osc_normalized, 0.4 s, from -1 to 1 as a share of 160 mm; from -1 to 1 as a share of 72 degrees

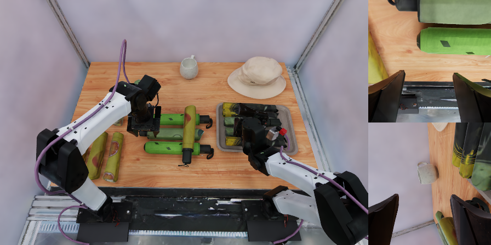R 345 -222 147, 92 -20 -33, -32 8 -94, 69. L 268 152 141, 18 0 -98, -4 -100 -1, 66. Camera -110 -2 859, 51 1 -86, -1 -100 -2

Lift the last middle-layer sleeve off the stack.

[0.173, 0.303, -0.013, -0.044, -0.038, 0.011, -0.59, 0.064, -0.638, -0.027, -0.010, 0.011, -0.024, -0.61]
